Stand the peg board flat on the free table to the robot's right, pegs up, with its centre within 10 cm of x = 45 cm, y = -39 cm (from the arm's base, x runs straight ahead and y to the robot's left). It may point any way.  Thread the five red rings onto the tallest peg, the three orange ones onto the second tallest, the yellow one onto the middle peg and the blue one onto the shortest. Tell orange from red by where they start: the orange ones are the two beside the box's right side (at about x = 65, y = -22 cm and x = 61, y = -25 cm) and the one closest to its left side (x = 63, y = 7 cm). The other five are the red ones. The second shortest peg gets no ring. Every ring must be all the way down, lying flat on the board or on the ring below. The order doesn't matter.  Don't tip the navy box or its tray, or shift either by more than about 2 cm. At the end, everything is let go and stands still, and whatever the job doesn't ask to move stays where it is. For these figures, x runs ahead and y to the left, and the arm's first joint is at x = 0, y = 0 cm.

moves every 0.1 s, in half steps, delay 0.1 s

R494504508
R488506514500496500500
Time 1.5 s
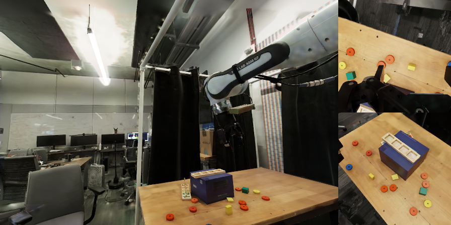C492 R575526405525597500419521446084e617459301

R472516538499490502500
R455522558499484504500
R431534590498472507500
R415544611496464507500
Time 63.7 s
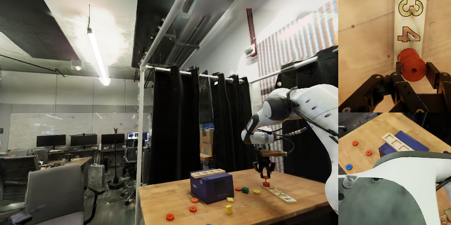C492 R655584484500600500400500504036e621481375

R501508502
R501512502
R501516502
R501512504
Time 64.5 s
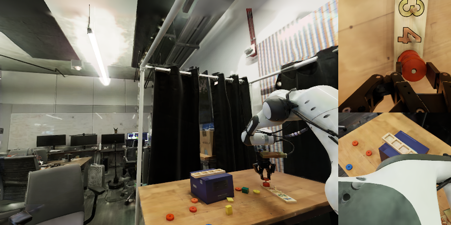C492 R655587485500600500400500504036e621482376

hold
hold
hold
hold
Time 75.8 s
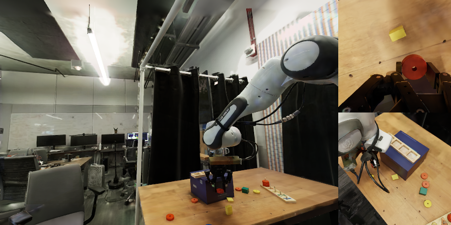C492 R565579434501600501400501507036e605460336

R682456514501494502490
R675464533501494502490
R671472547501494502490
R663478568
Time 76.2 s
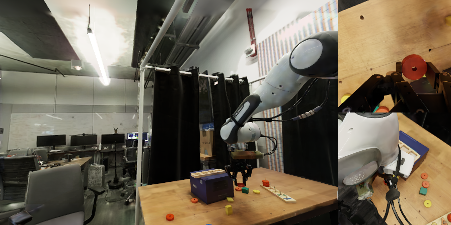C492 R594576439501600501400501507036e610459332

R656482587
R649492607498494501490
R643500622496494501490
R638506632496494501490
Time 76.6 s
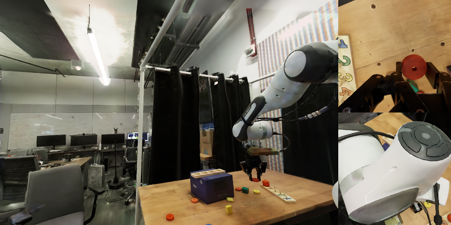C492 R621574452501600503400501507036e614461341

R635510637494494502490
R626510633494494502490
R618508627497494503490
R599506614497494503490
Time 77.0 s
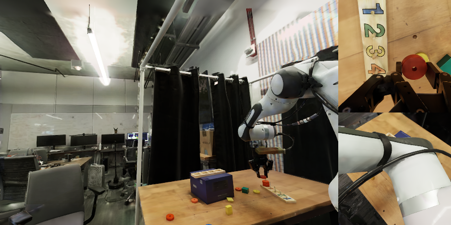C492 R639577467502600502400502506036e616467356

R583506600497494503490
R557510577497496503490
R537516560499496502490
R519514542499496504490
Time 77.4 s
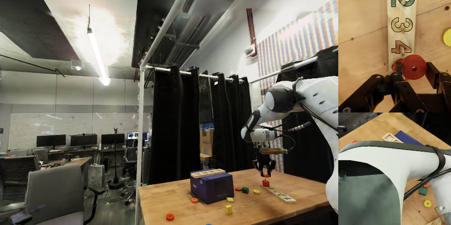C492 R652580479502600501400502506036e620476369

R509510529499494504490
R504498520499494504490
R502488512499496504490
R500482508499496504490
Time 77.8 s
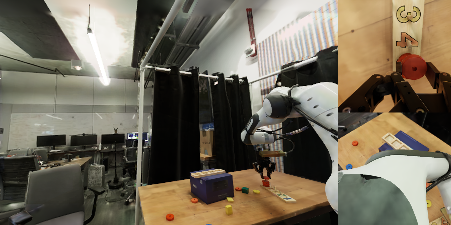C492 R654584483502600501400502506036e621480373

R499482504499496504490
R499482502499496504490
R499484502499496504490
R499486502
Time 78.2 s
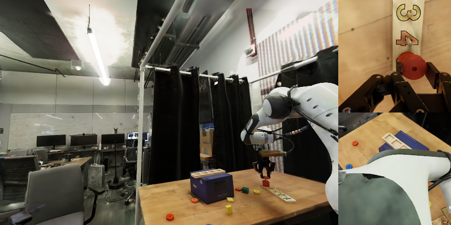C492 R654584483502600501400502506036e621480374

R501490502
R498494501
hold
hold
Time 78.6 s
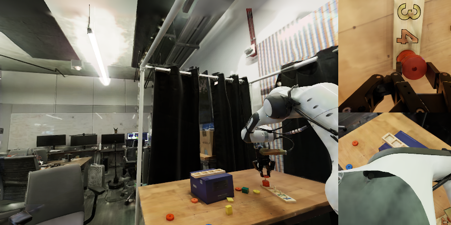C492 R654582484501600500400501504036e621480374

R496502499
hold
hold
hold
hold
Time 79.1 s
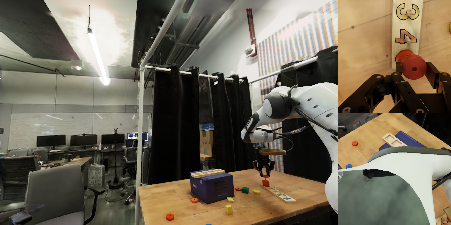C492 R654582484500600500400500504036e621480374

hold
R503502503
R505504509
R506504513
R507504515
R505504515
R503504511
R503502510
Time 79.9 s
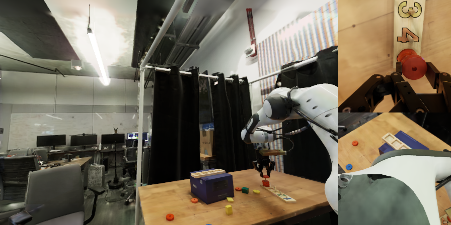C492 R655583485500600500400500504036e621481375

R500500508
R500500508
R500500508
R502500508
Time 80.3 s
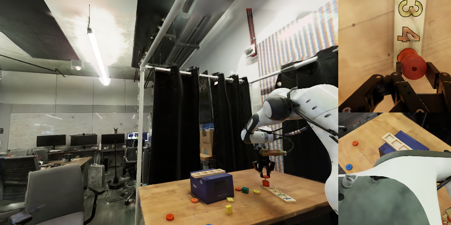C492 R655584485500600500400500504036e622482375

R502502506
R501502504
hold
R501502502
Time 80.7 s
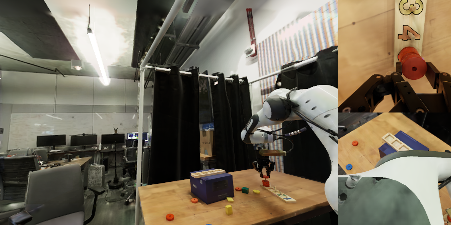C492 R655584486500600501400500504036e622482376

hold
R501502502
hold
R501502502
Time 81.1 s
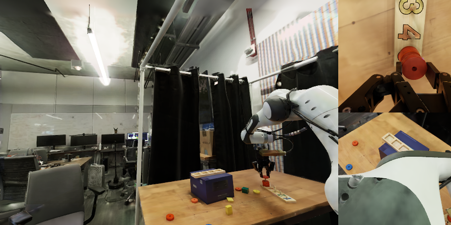C492 R655584486500600501400500504036e622482376

hold
R500504500
hold
R500504500
hold
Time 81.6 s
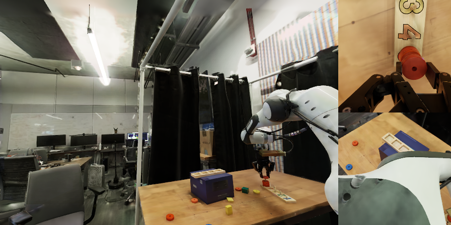C492 R655585486500600500400500504036e622483376

R501502502
hold
R501506502
R501508502
R501512502
R501516502
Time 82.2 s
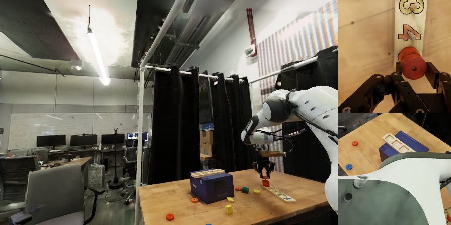C492 R655585486500600500400500504036e622483376

R501512504
R501508504
R502504506
R502502506
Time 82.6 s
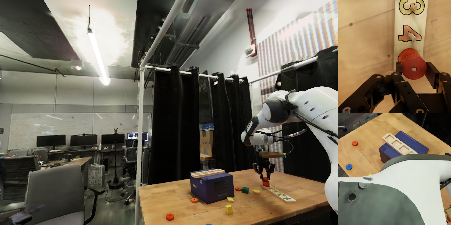C492 R655587486500600499400500504036e622484377

R502502506
R502502506
R502502506
R501502504
hold
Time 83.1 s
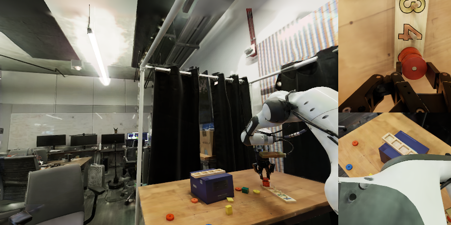C492 R655587486500600500400500504036e622484377

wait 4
R499504496
R499508496
R499510496
R499512496
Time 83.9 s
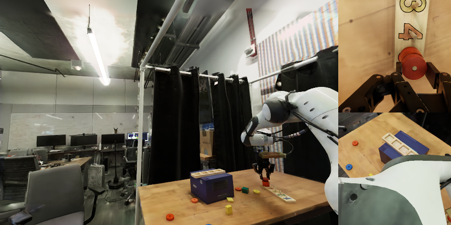C492 R655587487500600501400500504036e622484377

R499510496500500500517
R499506496500500500517
R499502496500500500517
R499500496500500500511
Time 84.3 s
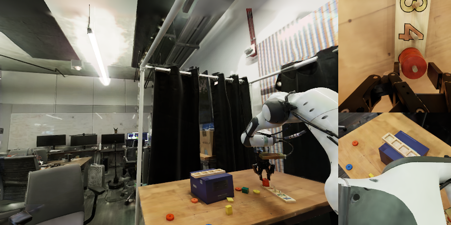C492 R655589487501600501400501504046e622484378

R498500494
R498500494
R498500494
R499498496
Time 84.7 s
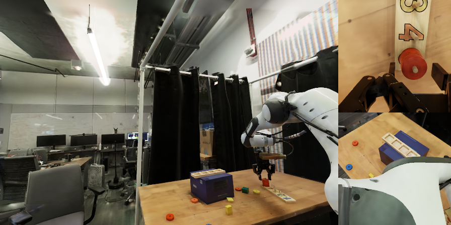C492 R655589487501600501400501504053e622484378

R499496496
R499496498
R499496498
R499496498
R499486498
R499474498
R496452493
R490432486
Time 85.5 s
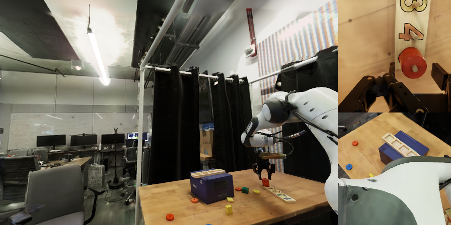C492 R655588487501600502400501504053e622484377

R465430460498500501507
R441436436496500501507
R405454401494500500505
R380468373493502498500
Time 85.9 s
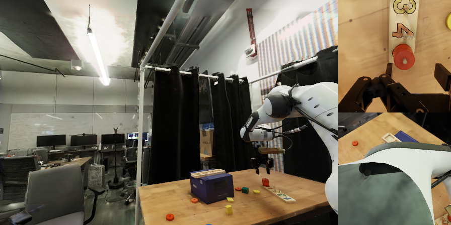C492 R651579485499600503400499503060e620478371

R367476356495504497500
R363478349498504494500
R365478344499506496500
R370478345501506496500
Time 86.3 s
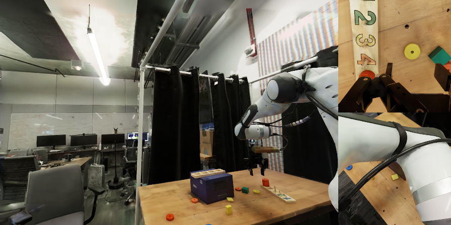C492 R630576468498600500400498502060e615468357

R368480354503506495500
R367482363503506495500
R359488378503506495500
R352492392503506495500
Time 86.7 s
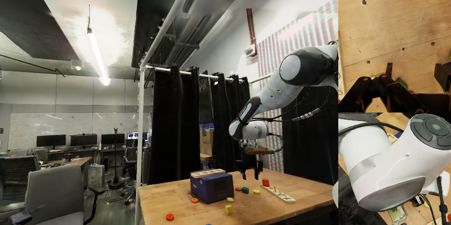C492 R608574447498600499400498502060e612460339

R350496412505506494500
R346500425505506494500
R342504439505506494500
R339508451503508495500
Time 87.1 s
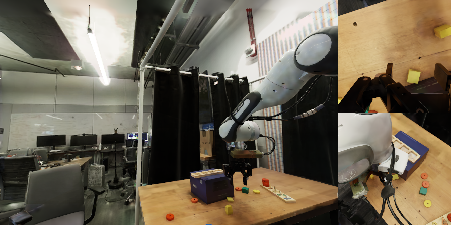C492 R580575431498600500400498501060e609458328

R334510462503508495500
R331514472503508497500
R327518479501508498500
R321524487499508498500
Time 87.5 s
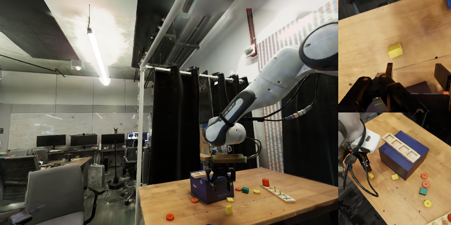C492 R557576423499600501400499501060e606458327

R315526495499506498500
R310528501499506498500
R313528502499506496500
R315530504499508496500
